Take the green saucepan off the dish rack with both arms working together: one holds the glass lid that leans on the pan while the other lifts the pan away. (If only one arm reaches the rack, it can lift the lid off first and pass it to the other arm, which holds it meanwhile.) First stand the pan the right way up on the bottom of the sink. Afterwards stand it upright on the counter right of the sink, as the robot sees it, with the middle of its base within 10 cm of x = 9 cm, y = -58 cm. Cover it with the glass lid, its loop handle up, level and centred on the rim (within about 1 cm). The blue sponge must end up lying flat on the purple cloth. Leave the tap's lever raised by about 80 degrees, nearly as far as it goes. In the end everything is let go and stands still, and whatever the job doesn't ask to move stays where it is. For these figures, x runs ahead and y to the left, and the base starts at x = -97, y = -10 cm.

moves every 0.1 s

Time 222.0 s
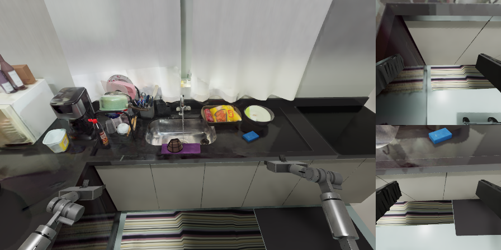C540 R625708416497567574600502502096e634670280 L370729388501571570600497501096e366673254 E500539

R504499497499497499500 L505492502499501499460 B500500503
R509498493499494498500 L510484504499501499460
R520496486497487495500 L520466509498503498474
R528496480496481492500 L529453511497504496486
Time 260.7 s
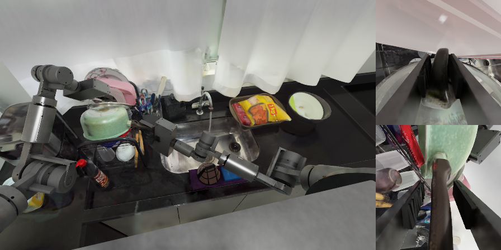C552 R445662377414495551517403520030e587662309 L403654410531582549594468493019e380634305 E489552

R500501500500500500464 L500501500500500500478
R500500500500500500476 L500501500500500499485
R500500500500500500484 L500500500500500499485
R500500500500500500484 L500500500500500500485
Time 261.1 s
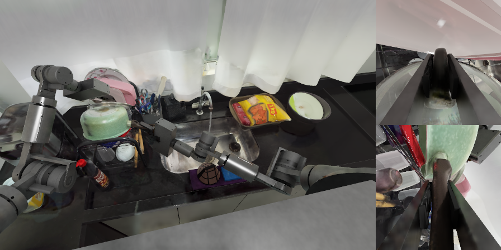C552 R445663377414495551517403520017e587662309 L403654410532581549594467493016e380634305 E489552

R500500500500500500484
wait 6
L500495498
L500490496
L499478493
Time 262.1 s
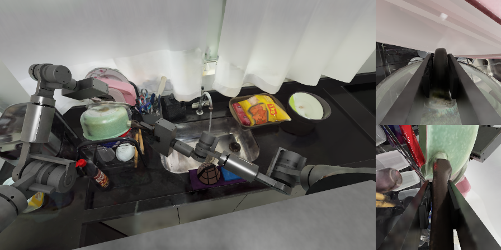C552 R445662377414495551517403520017e587662309 L403651409532582548594468493016e380633305 E489552

L499469490
L500463490
L500461489
R500498500 L500459488502502501490
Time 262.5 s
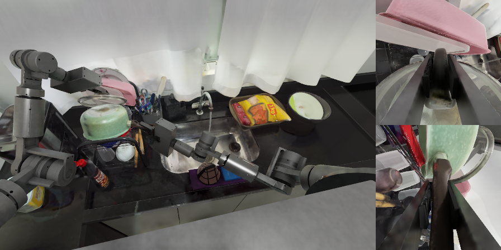C552 R445662377414495551517403520017e587662309 L403638404532582548594468493016e380629308 E489552

R501496500 L501458488504505503490
R502486499 L502454488507510505490
R502477498 L503451487510513507490
R503471497 L503449487511515509490
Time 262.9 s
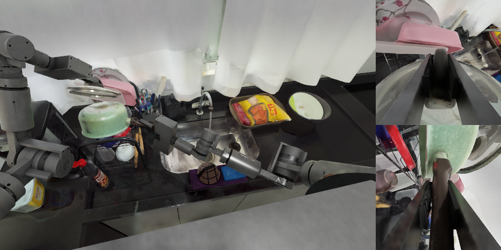C552 R446657376414496551516403520017e590662314 L404618398533579551594476477016e379623312 E489552

R503468497 L504449487511516510490
R514473498499498502490 L503450488512516509490
R524481499498497503490 L503452488511515509490
R540493501496496504490 L502466491508510506490
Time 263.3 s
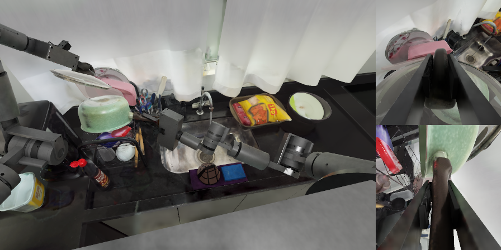C552 R452647375413495549518404522017e598660324 L406597393534576556588495453016e377613318 E489552

R551499501494495505490 L501478495505506504490
R556503503494495505490 L500491498502503502490
R556503503494495505490 L500497500
R556503503494495505490
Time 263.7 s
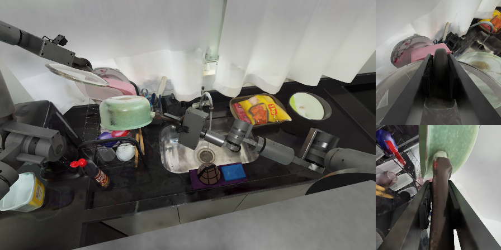C552 R477646376409491541524409534017e626658329 L406592391535574557585500448016e376610319 E489552

R556503502494494506490
R555504502493494505490
R554504503493495504490
R546507502488494504490
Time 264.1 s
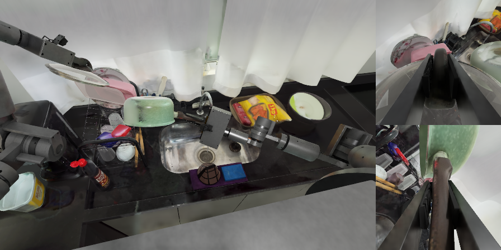C552 R500648376407489534527416548017e649651331 L406592391535574557585500448016e376610319 E489552

R538510501482493504490
R529512500477492503490
R522514499473490502490
R520514500472490501490
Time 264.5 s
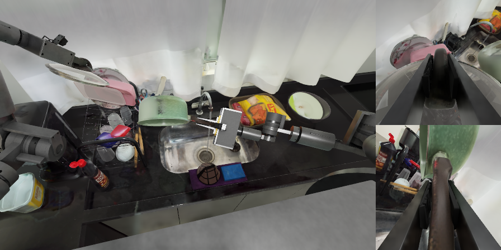C552 R510653375403494525523438575017e662641337 L406592392535574557585500448016e376610319 E489552

R520515501472490501490
R518515500472491501490
R517516500472493501490
R514517499471495500490
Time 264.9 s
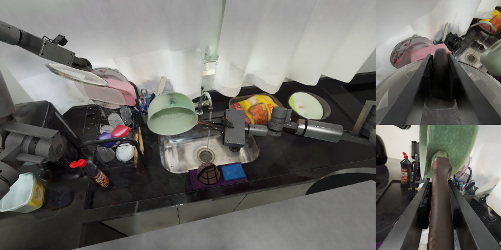C552 R519660375401502511511483598017e668632342 L406592392535574557585500448016e376610319 E489552

R512518500470496498490
R511518500471497498490
R511518500471498498490
R510519499471498497490
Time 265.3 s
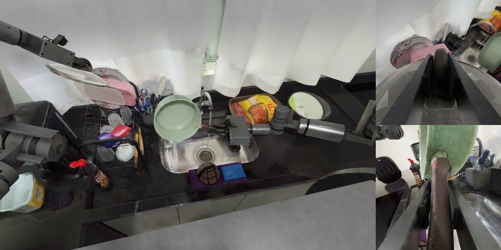C552 R523667374401509505507523597017e669631341 L406592392535574557585500448016e376610319 E489552

R509520500471498497490
R508524500471499497490
R506527500472500496490
R504530500473501495490
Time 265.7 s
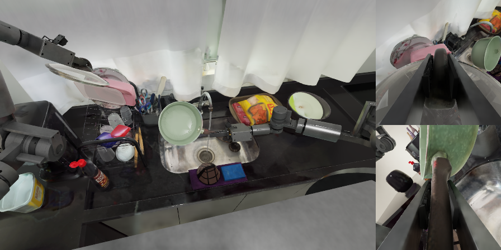C552 R527678374401516498508563577017e668633341 L406592392535574557585500448016e376610319 E489552

R502533500473501495490
R502532500474501495490
R502531500475501495490
R501522500483501497490
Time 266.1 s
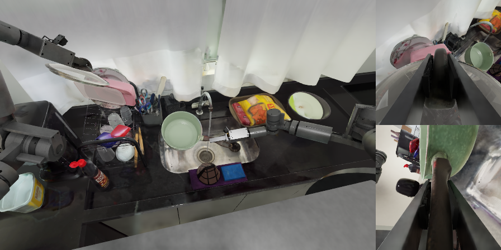C552 R528693375403522492516589543017e662637341 L406592392535574557585500448016e376610319 E489552

R500513499490501498490
R500506499495500499490e496508495
Re498506495
hold
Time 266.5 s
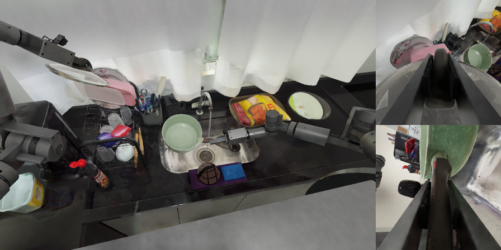C552 R529695374403523490518591537017e661639340 L406592392535574557585500448016e376610319 E489552

hold
hold
R499506501499501499490
R499513501497501497490
R498528502493501494490
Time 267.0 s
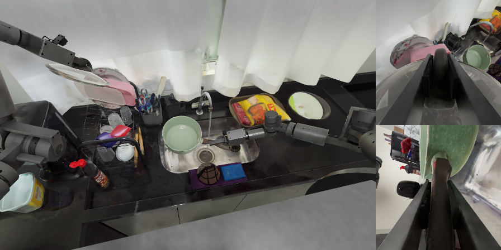C552 R528700375404526491522592533017e659640341 L406592392535574557585500448016e376610319 E489552

R497539503490502492490e480514497
R497542502489502492490e477518493
R497543501490503493490
R497543501492503494490
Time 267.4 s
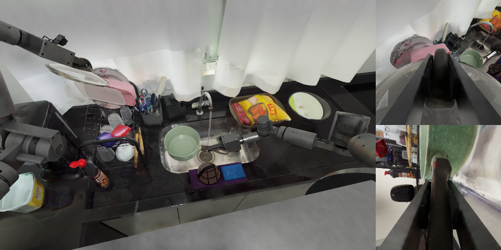C552 R528718376407536490534592518017e649646339 L406592392535574557585500448016e376610319 E489552

R498542499493502496490
R499541499494502497490e467522487
R499541499495502497490e463522484
R497528498497501499490
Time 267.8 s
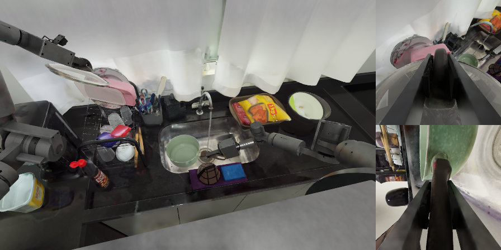C552 R528734376409540489539592510017e637653336 L406592392535574557585500448016e376610319 E489552

R497514498
R499509499
R499508500e486508492
R499504500e490506492
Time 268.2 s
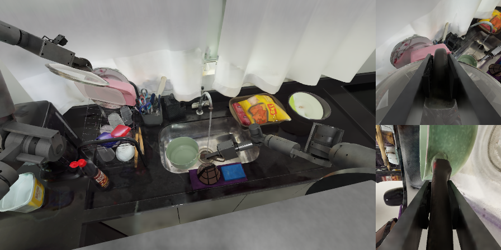C552 R527739376409539489538592511017e630655334 L406592392535574557585500448016e376610319 E489552

hold
hold
hold
R500501500499501500540
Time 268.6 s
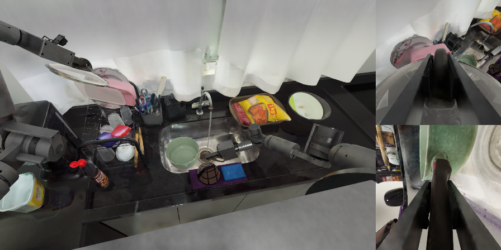C552 R527739376409539489538592510024e630656333 L406592392535574557585500448016e376610319 E489552

R500500500499501500540
R500500500500500500540
R500500500500500500539
R500500500500500500527
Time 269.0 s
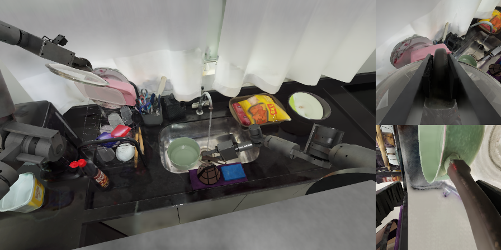C552 R527739376409539489538592510089e630656333 L406592392535574557585500448016e376610319 E489552

R500500500500500500506
hold
hold
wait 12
R500500500500500500460
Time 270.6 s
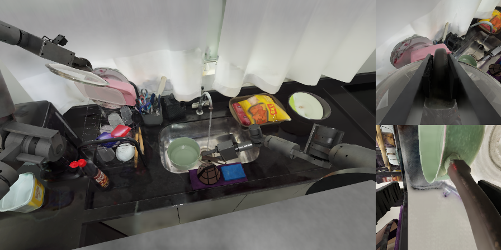C552 R527739376409539489538592510083e630656333 L406592392535574557585500448016e376610319 E489552

R500501500500500500460
R500501500500500500460
R500500500500500500460
R500500500500500500460
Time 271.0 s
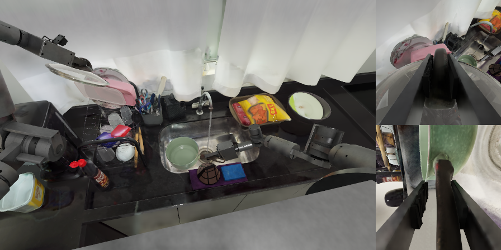C552 R527739376409539489538592510022e630656333 L406592392535574557585500448016e376610319 E489552

R500500500500500500473
R500500500500500500484
R500500500500500500484
R500500500500500500484
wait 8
R500492500501499501490
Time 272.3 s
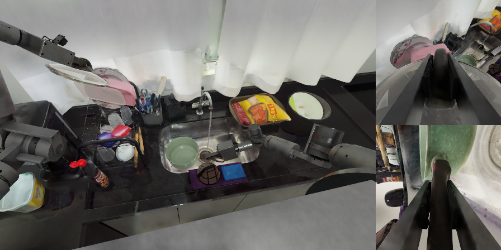C552 R527739376409539489538592510017e630656333 L406592392535574557585500448016e376610319 E489552

R501484500502499502490
R503472500504498503490
R504462499505497504490
R504459500506497505490e529494495
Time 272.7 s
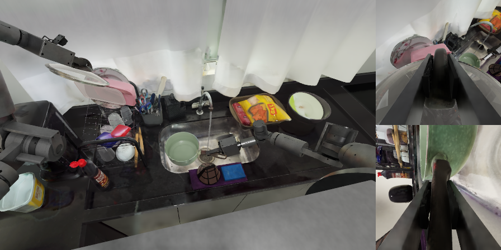C552 R528728376407536488534593515017e640654333 L406592392535574557585500448016e376610319 E489552

R504459500506498505490e526494496
R504459499506498505490
R506460498506497505490
R509460495505496506490
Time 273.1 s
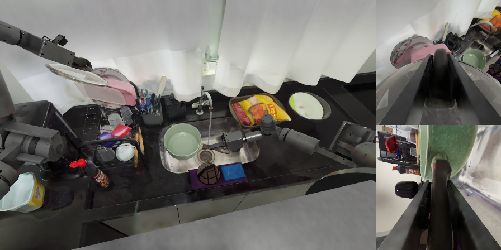C552 R530708374405528487524594525017e652650332 L406592392535574557585500448016e376610319 E489552

R511460492504496508490
R512462490504497508490
R513464489504497508490e524487500
R510475492503497506490e518488504
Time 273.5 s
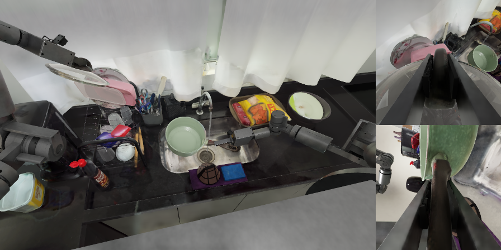C552 R534693370403518483513594531017e660646330 L406592392535574557585500448016e376610319 E489552

R507485496502498503490
R503492498
R501498500
hold
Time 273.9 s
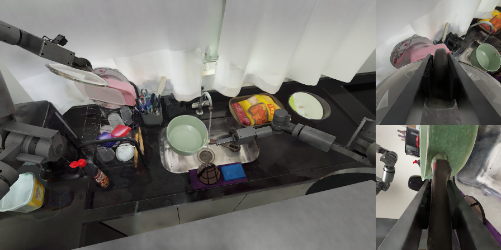C552 R536689369403516482510594532017e663644331 L406592392535574557585500448016e376610319 E489552

hold
B500495495
B500491490
B499486485
B499482483
B499479481
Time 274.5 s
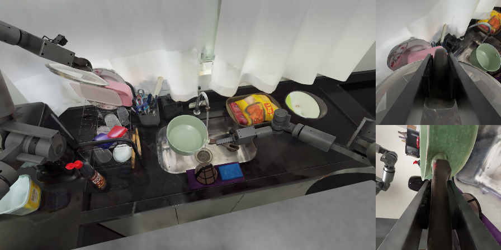C552 R536689369403516482510594533017e663644331 L406592392535574557585500448016e376610319 E489552

B499478480
B499478479
B499478479
B498479479
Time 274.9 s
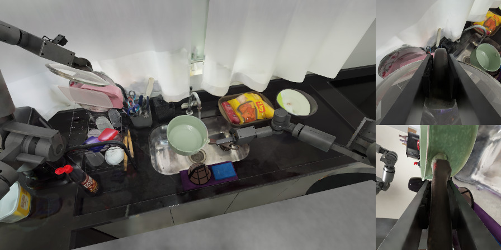C552 R536689369403516482510594533017e663644331 L406592392535574557585500448016e376610319 E489552

B498479479
B498479479
B498479479
B498479479
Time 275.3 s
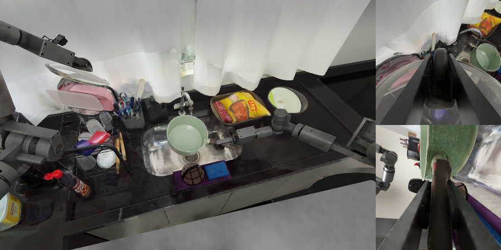C552 R536689369403516482510594533017e663644331 L406592392535574557585500448016e376610319 E489552

B497479479
B497478479
B497478479
B497478480
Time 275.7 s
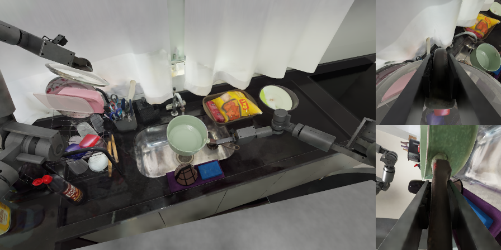C552 R536689369403516482510594533017e663644331 L406592392535574557585500448016e376610319 E489552

B497478479
B497479479
B498479479
B498479479
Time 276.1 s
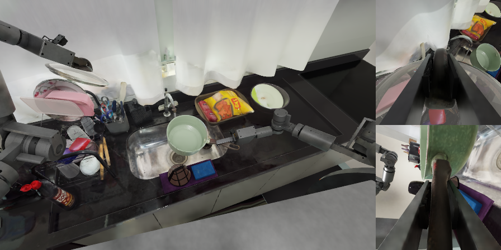C552 R536689369403516482510594533017e663644331 L406592392535574557585500448016e376610319 E489552

B498479479
B498478480
B497478480
B497478479
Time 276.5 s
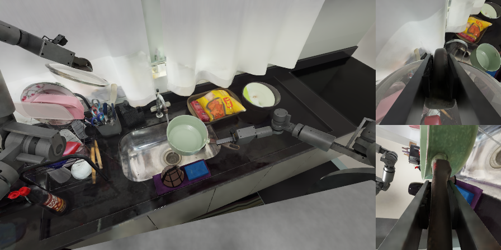C552 R536689369403516482510594533017e663644331 L406592392535574557585500448016e376610319 E489552

B497478479
B497478479
B498479479
B498479479
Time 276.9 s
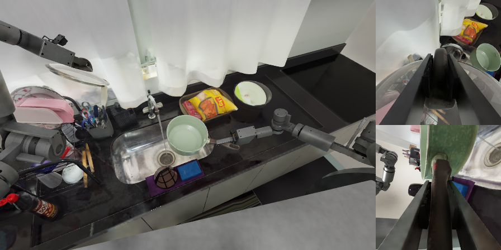C552 R536689369403516482510594533017e663644331 L406592392535574557585500448016e376610319 E489552

B498479479
B498479479
B497478479
B497478480
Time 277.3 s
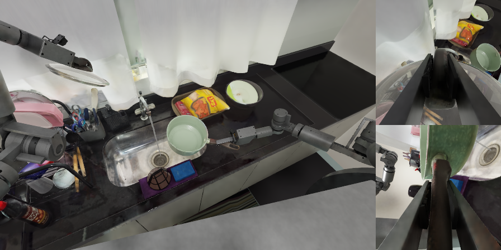C552 R536689369403516482510594533017e663644331 L406592392535574557585500448016e376610319 E489552

B497478480
B497478480
B498478479
B498479479
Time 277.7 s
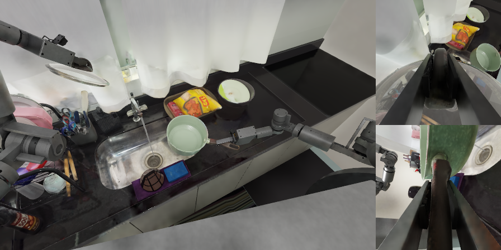C552 R536689369403516482510594533017e663644331 L406592392535574557585500448016e376610319 E489552

B498479479
B498479479
B498478479
B498478479
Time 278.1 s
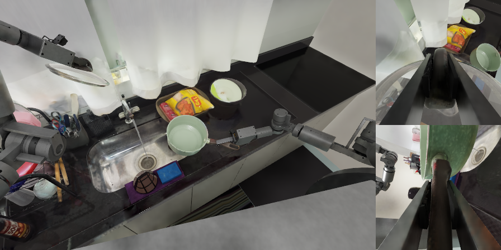C552 R536689369403516482510594533017e663644331 L406592392535574557585500448016e376610319 E489552

B498478479
B498478479
B497478479
B497478479
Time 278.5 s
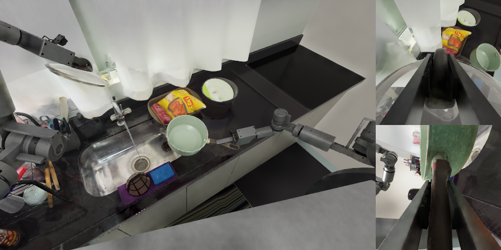C552 R536689369403516482510594533017e663644331 L406592392535574557585500448016e376610319 E489552

B497478479
B498478480
B498478480
B498479479
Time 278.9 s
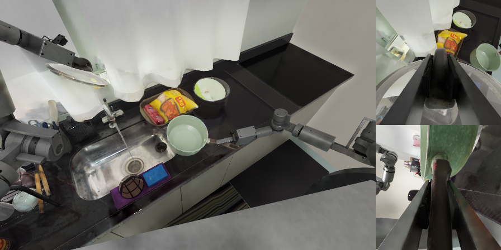C552 R536689369403516482510594533017e663644331 L406592392535574557585500448016e376610319 E489552

B498479479
B498479479
B498478479
B498478479
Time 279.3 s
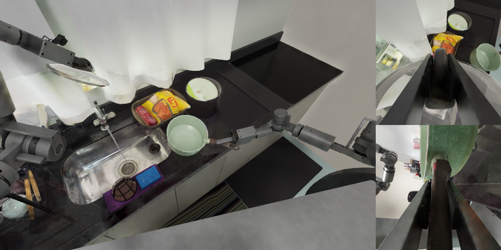C552 R536689369403516482510594533017e663644331 L406592392535574557585500448016e376610319 E489552

B498478479
B498478479
B498478479
B498478480
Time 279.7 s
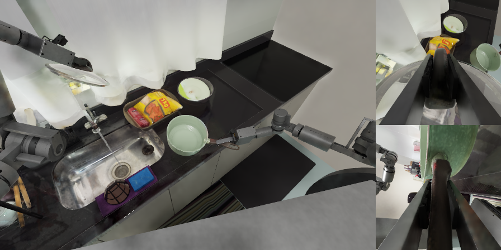C552 R536689369403516482510594533017e663644331 L406592392535574557585500448016e376610319 E489552

B498478480
B498478479
B498478479
B498478479
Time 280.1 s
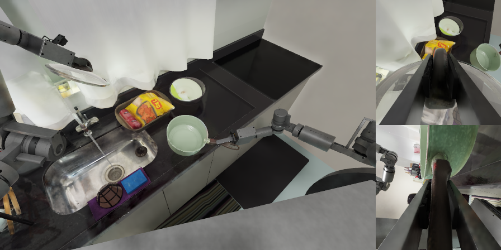C552 R536689369403516482510594533017e663644331 L406592392535574557585500448016e376610319 E489552

B498478479
B498478479
B498479480
B498479480
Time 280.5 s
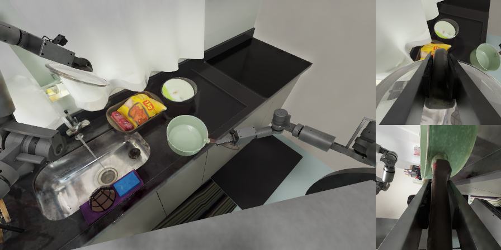C552 R536689369403516482510594533017e663644331 L406592392535574557585500448016e376610319 E489552

B498484484
B499488489
B499493493
hold
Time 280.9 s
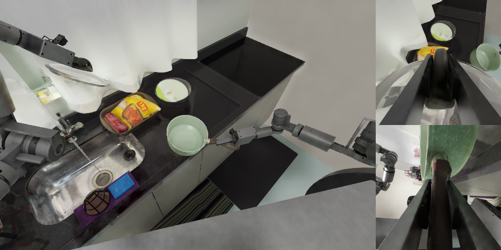C552 R536689369403516482510594533017e663644331 L406592392535574557585500448016e376610319 E489552

hold
hold
hold
hold
R496501505 L506507501501500499490
